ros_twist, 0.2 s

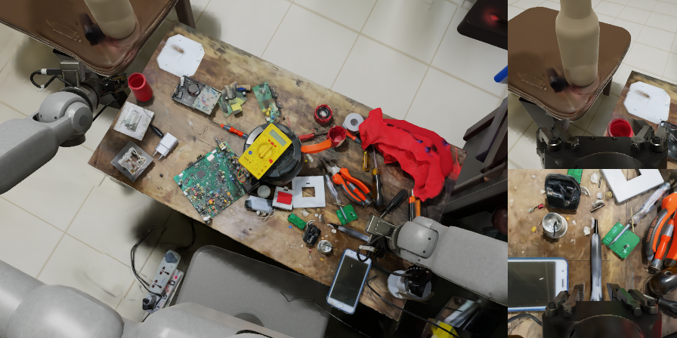R 356 -228 23, 5 16 -99, 100 -7 4, 33. L 525 544 178, 64 21 -74, 31 -95 1, 87. Camera 151 23 1260, 23 8 -97, 32 -95 0

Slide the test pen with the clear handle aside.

right_twist: {linear: {x: 0.000, y: 0.003, z: -0.022}, angular: {x: -0.01, y: 0.01, z: 0.00}}
right_gripper: {position: 0.023}
left_twist: {linear: {x: 0.000, y: 0.000, z: 0.000}, angular: {x: 0.00, y: 0.00, z: 0.00}}
left_gripper: {position: 0.088}
